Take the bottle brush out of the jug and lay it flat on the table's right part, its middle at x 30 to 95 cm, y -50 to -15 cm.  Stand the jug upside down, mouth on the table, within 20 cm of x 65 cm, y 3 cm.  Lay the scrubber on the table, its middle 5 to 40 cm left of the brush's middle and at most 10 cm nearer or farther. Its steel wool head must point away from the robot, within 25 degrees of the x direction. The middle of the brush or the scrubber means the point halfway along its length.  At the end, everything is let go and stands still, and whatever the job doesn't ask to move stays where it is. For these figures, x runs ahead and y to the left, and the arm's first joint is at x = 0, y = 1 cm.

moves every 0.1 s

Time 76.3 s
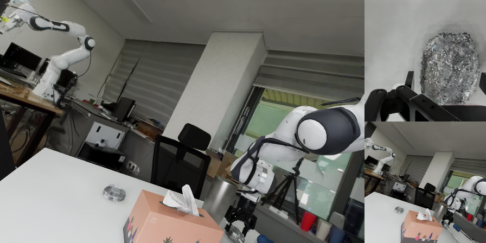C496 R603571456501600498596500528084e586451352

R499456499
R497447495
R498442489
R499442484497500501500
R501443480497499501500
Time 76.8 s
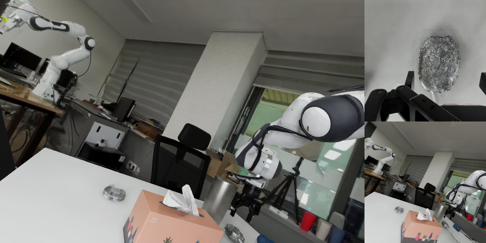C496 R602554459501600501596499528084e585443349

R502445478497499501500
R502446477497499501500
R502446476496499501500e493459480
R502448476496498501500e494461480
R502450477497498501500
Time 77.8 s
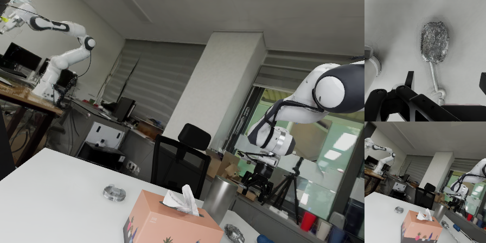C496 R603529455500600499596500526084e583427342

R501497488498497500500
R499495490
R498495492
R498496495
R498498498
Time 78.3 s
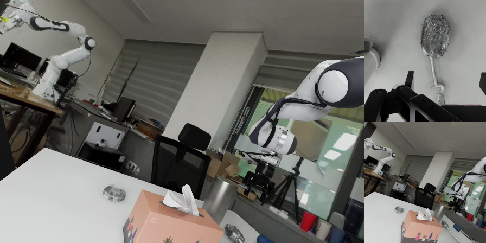C496 R604528452501600498596500529084e582425341

hold
R500502502
R501502502
R501502503
R502501503
R502501503
R502501504
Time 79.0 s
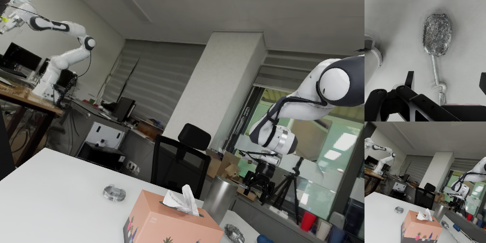C496 R603528451500600497596501529084e583424341

R501501503
R501501503
R500501504
R500501504
R500500504
R500501503
R501501502
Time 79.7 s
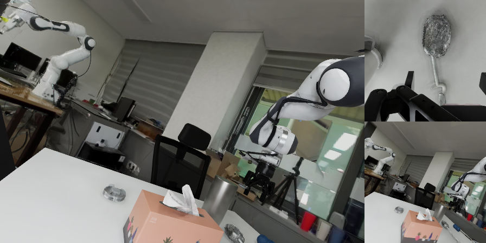C496 R603528452500600498596501529084e583424341

R501502501
R501502501
R501502501
hold
hold
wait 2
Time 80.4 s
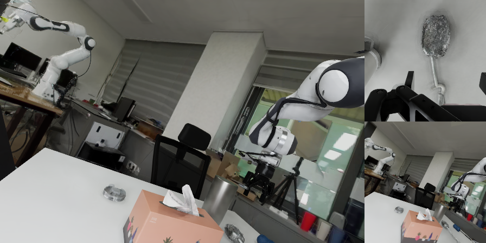C496 R604529452500600498596500529084e583425341

hold
hold
hold
hold
hold
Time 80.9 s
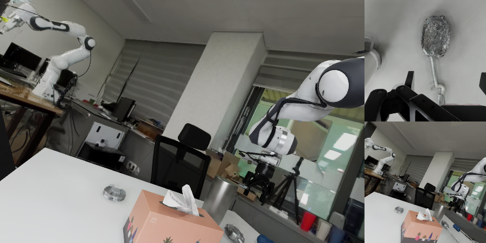C496 R604528452500600498596500529084e583425341

hold
hold
hold
hold
hold
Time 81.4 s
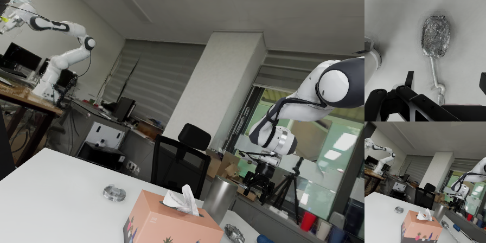C496 R604528452500600498596500529084e583425341

done
